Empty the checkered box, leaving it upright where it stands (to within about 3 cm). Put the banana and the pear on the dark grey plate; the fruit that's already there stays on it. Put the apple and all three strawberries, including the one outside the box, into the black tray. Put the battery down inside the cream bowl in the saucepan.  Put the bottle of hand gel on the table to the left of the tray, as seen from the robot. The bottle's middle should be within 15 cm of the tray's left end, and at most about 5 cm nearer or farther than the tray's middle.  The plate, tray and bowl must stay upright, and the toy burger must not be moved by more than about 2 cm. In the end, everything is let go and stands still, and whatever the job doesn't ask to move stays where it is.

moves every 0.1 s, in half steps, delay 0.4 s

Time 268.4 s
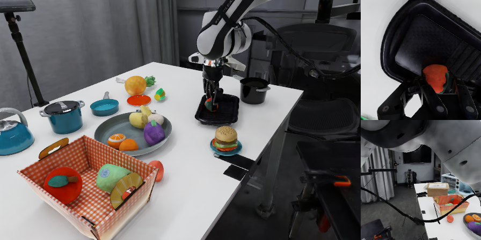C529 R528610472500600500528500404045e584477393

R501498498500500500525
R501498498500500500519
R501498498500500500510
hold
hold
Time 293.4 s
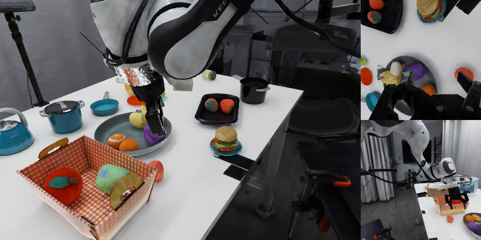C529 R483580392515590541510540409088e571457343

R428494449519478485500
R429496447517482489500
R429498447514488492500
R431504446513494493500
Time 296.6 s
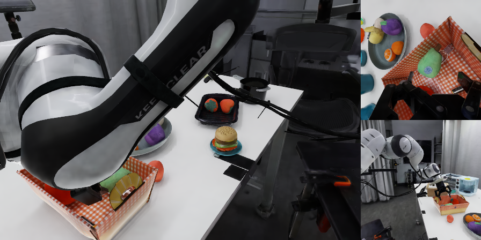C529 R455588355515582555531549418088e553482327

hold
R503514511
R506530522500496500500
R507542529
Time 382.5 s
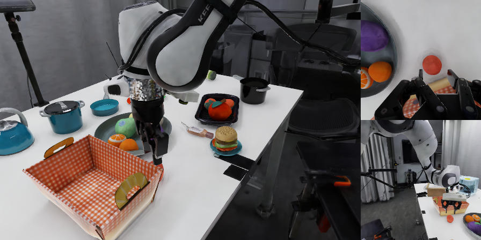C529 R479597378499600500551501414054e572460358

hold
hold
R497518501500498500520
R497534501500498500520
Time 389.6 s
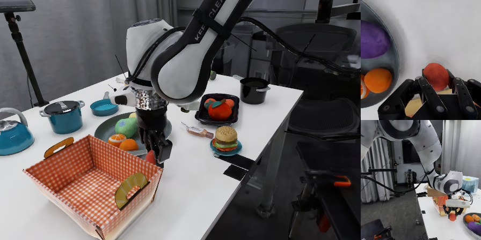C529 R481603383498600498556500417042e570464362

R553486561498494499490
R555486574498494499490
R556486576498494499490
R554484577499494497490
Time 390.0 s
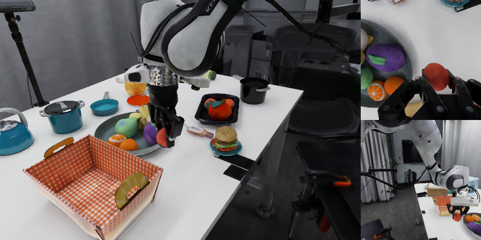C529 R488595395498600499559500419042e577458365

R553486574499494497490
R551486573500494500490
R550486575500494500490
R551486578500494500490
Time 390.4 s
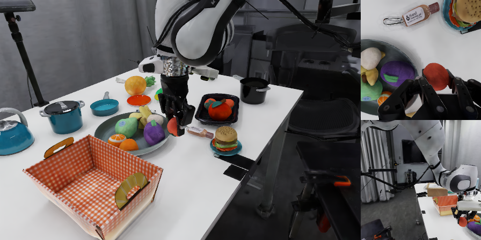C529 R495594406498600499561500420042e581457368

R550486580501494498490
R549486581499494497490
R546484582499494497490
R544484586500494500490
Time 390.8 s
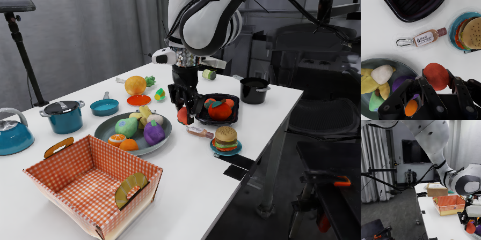C529 R502592418498600499563500422042e584456371

R542486587500494500490
R543488588500494500490
R542490587499494497490
R542492587499494497490
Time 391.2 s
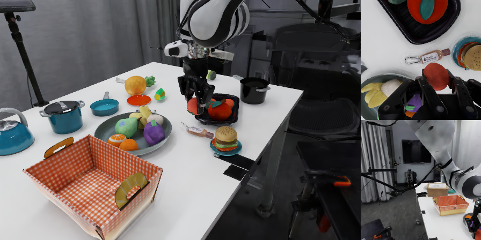C529 R510590432498600499566500425042e588455375

R539494587498494499490
R535498590498494499490
R536502593498494499490
R536504593500494500490
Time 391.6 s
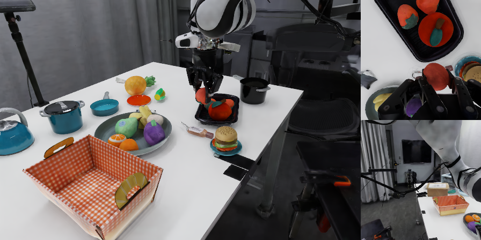C529 R518587444499600500568501427042e591456378

R535504594
R536504593498494499490
R535508594498494499490
R535510594498494499490
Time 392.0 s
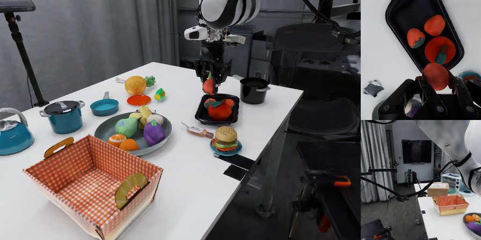C529 R524584455499600500570501429042e594457381

R533526593498494499490
R534542592
R528566579498494499490
R522584569
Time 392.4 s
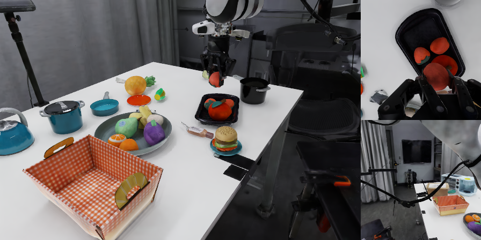C529 R531583468499600500572501431042e595459386

R512596552500494500490
R503594540
R498584533
R495560527
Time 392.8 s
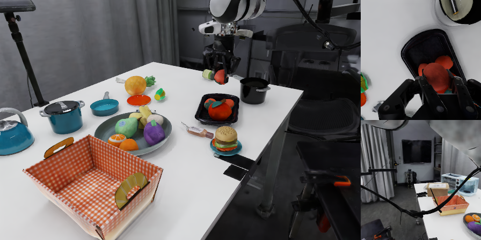C529 R537586479499600500574501433042e596464391

R496548525
R496540523
R499540522
R500540521
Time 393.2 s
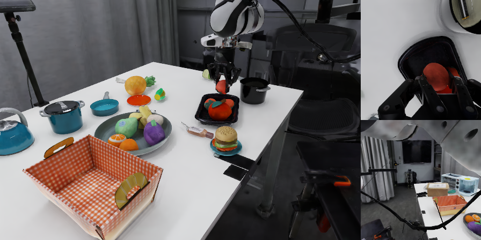C529 R539598482499600498575499434042e595471397

R500540521
R501538519
R501538519
R501538519
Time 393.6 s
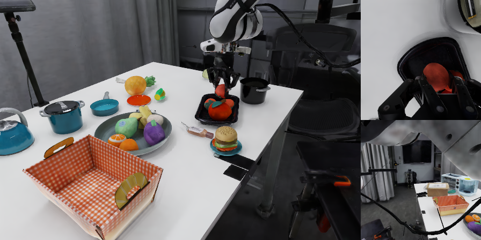C529 R539602483499600498575500434042e594474399

R501532519
R501526519
R499520518
R499516518
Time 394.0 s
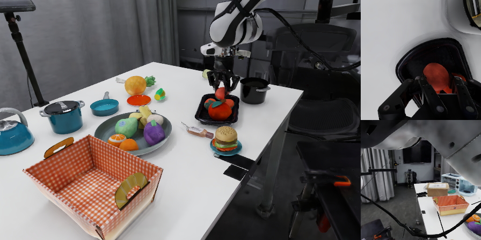C529 R539605483498600498575500434042e594476400

R500514516
R500512512
R501508507
hold
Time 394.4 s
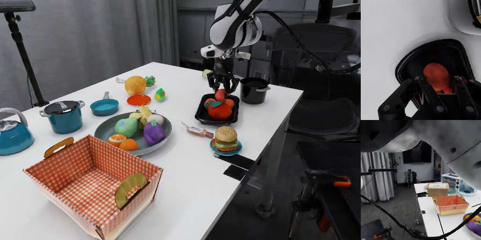C529 R539607484498600498575500434042e594477400

hold
R501496498
R501496498
R502496496
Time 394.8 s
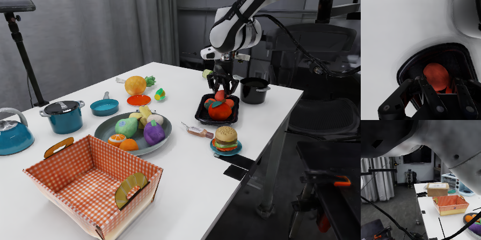C529 R539609485498600499576501435042e593479401

R502496496
R502496496
R502496496
R502496496
R502496496
R502498496
R502498496
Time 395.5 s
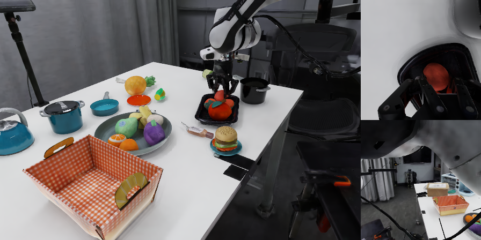C529 R539609486499600500576501435042e593480401

R502498496
R502498496
R502498496
R502498496
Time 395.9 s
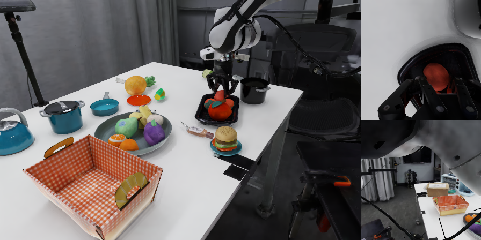C529 R539609486499600500576501435042e593479401

R502498496
R503500495
R503500495
R504500497
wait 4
R500500500500500500532
R500500500500500500532
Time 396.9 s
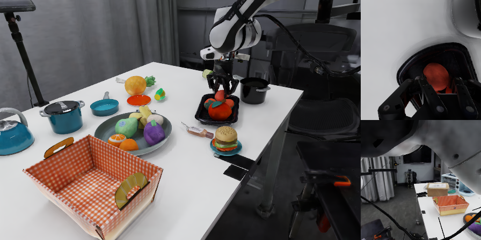C529 R539609485499600500576501434042e593479401

R500500500500500500532
R500500500500500500525
R500500500500500500516
R500500500500500500506
hold
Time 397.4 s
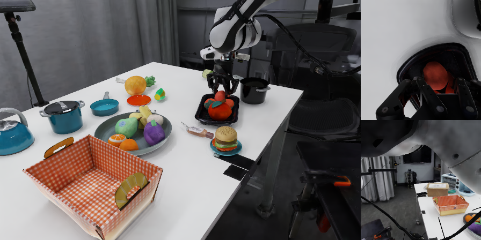C529 R539609485499600500576501434058e593479401

hold
hold
hold
hold
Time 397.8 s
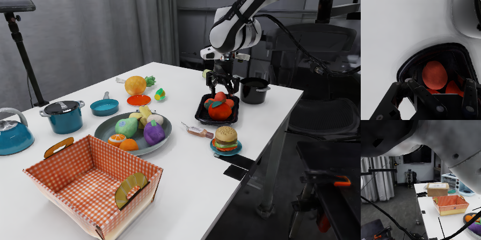C529 R539609485499600500576501434074e593479401

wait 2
R500486500
R500470500
R501448498
R503430495
R507410488
R509396480
R515386469
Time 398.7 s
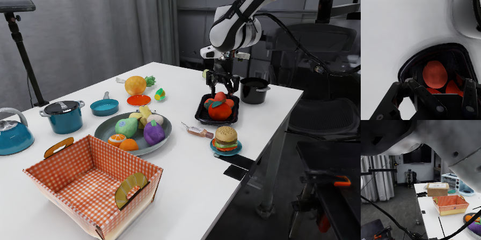C529 R539607486499600501576501435073e593478400

R518382462
R522384451
R524388444
R517422452494500503500
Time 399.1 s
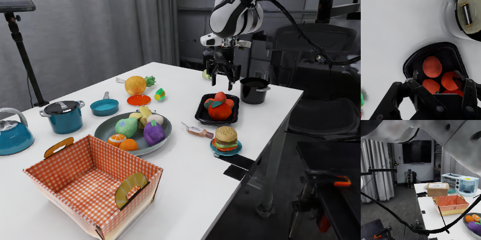C529 R539594486500600501576501435073e595471396

R508456464495500504500
R499486477494500506500
R493504485494500506500
R489508492494500506500
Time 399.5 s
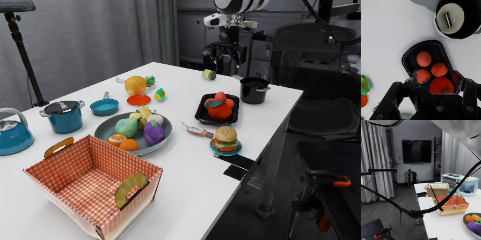C529 R543577482501600502576500435073e599461389

R487506495496500507500
R487502500496500507500
R489502503497500505500
R493502505
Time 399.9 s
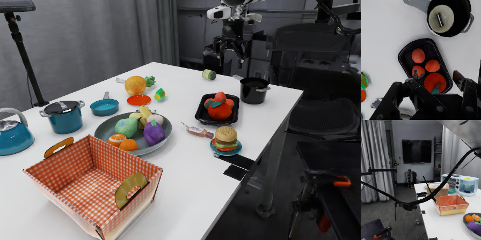C529 R545573478502600501576499435073e601456385

R494502506
R494502506
R494502506
R496502507
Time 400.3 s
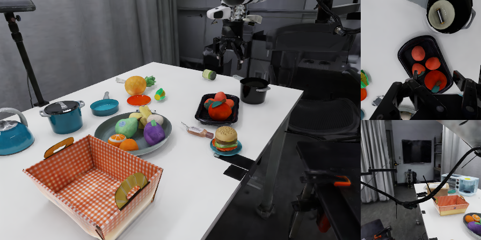C529 R544573477500600500575500434073e601456386

R497502505
R498502504
hold
hold
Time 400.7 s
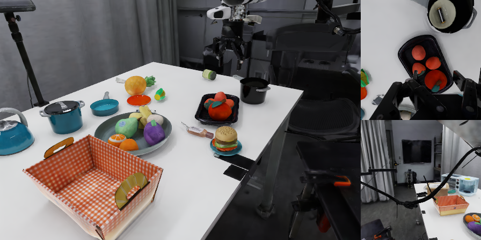C529 R544573477499600499576500435073e601456386

hold
hold
hold
hold
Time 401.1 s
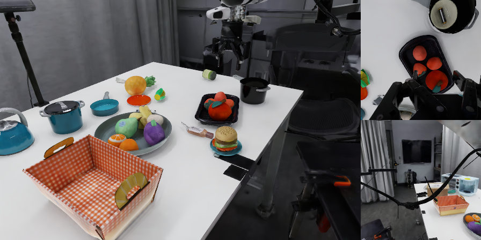C529 R543574478499600499576501435073e601457386

hold
hold
hold
hold
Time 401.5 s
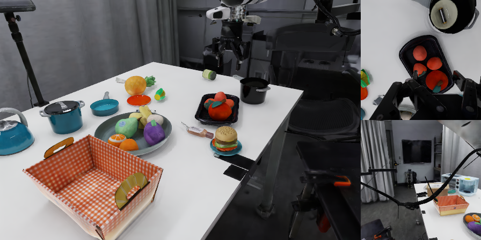C529 R543574478499600499576501435073e601457386

hold
hold
hold
hold
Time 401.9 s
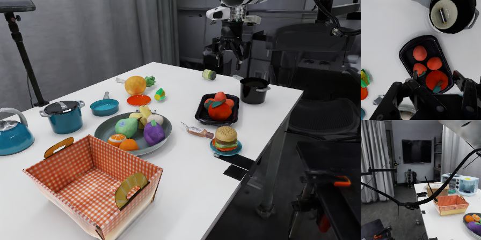C529 R543574478499600499576501435073e601457386

hold
hold
hold
hold
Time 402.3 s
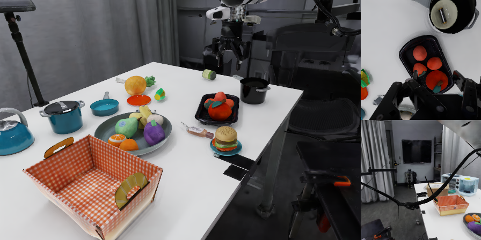C529 R543574478499600499576501435073e601457386

done
